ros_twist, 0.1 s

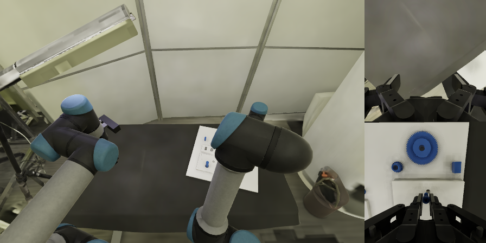R 535 -436 69, 0 0 -100, -31 -95 0, 11. L 331 247 320, 2 -2 -100, -66 -75 0, 85. Camera -113 -48 970, 69 -2 -72, -5 -100 -2

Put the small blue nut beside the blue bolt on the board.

right_twist: {linear: {x: -0.001, y: -0.001, z: 0.006}, angular: {x: 0.00, y: 0.00, z: 0.00}}
right_gripper: {position: 0.000}
left_twist: {linear: {x: 0.000, y: 0.000, z: 0.000}, angular: {x: 0.00, y: 0.00, z: 0.00}}
left_gripper: {position: 0.085}
